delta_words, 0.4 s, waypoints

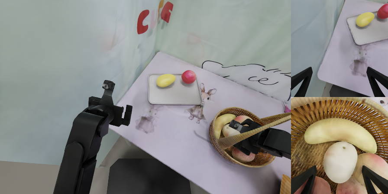R 401 575 139, -5 93 37, 55 -29 79, 82. L -108 438 215, 18 71 69, 97 0 -26, 99. Base. Camera 648, 0 87 50, 100 0 0

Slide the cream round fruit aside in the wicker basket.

R left 5 down 14 away 8 tipnear 2 ccw 3 tipright 4 open 1 L right 0
